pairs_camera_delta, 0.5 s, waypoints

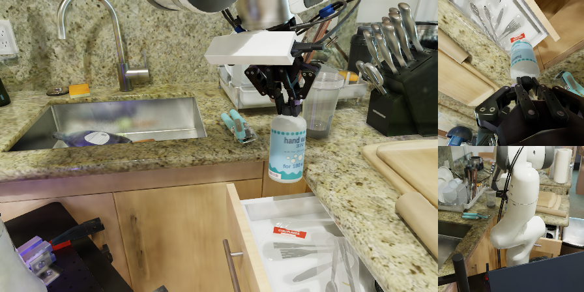R 130 -71 567, 31 73 61, -78 -18 60, 27. Camera 364, 0 -88 -47

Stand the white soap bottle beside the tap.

position x=-102 y=-125 z=+140 rotation rx=+2.5 ry=-8.4 rz=-3.6 grip=-27
